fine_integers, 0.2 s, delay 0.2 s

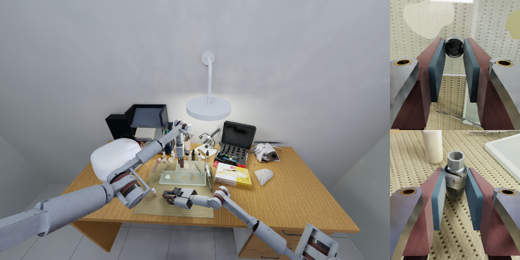R 508 161 30, 41 76 -50, 88 -47 1, 17. L 696 88 55, 0 0 -100, -100 1 0, 16. Base. Camera 110 0 734, 82 0 -57, -1 -100 -1
50840,16128,3042,-20160,-12144,-11660,1724,69592,8763,5471,-22019,22349,-27,1618,0,0,0

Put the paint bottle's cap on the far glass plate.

50847,16123,3047,-20166,-12154,-11646,3628,69656,8733,5258,-22046,22325,-33,1033,-3,4,2
